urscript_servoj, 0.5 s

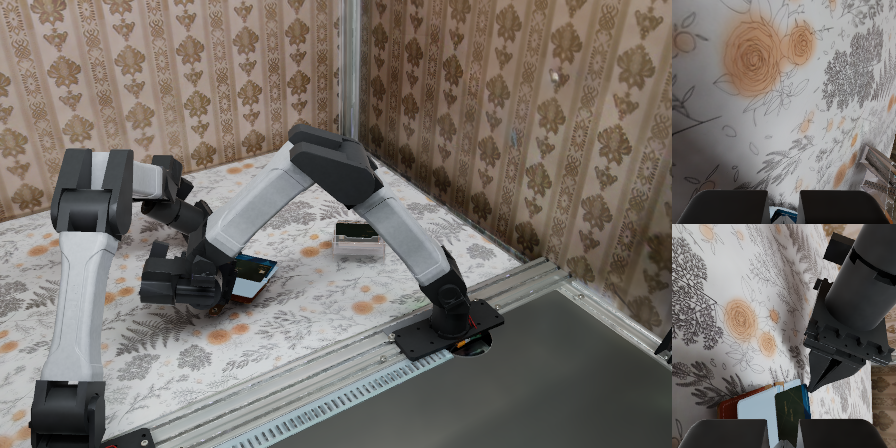R joints 67 127 83 -36 63 11, 281 -12 36, 85 -27 -45, 29 -47 83, 0. L joints -30 137 103 -29 40 -39, 371 -56 22, -2 -73 -68, 0 -68 73, 0. Camera -630 252 762, 74 -39 -55, -47 -88 0
servoj([1.1776, 2.2126, 1.4441, -0.6355, 1.0968, 0.1858]) # right
rq_move(255) # right
servoj([-0.5177, 2.3967, 1.7939, -0.5041, 0.7017, -0.6841]) # left
rq_move(255) # left

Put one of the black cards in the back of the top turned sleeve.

servoj([1.1798, 1.9280, 1.0407, -0.1252, 0.9339, -0.1592]) # right
servoj([-0.5144, 2.3907, 1.7824, -0.5083, 0.6851, -0.6758]) # left
